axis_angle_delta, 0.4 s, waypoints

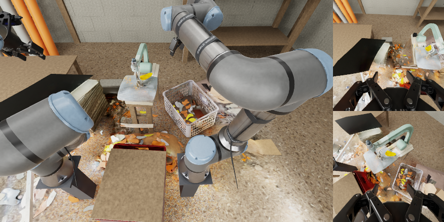R 492 -263 269, 14 27 -95, 78 -63 -6, 87. L 377 398 312, 46 -4 -89, 0 -100 5, 88. Camera -309 -191 738, 64 -2 -77, -2 -100 0

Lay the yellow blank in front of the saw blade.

right position: 7.2 8.8 -9.0; rotation: 0.29 0.09 0.95 34.3
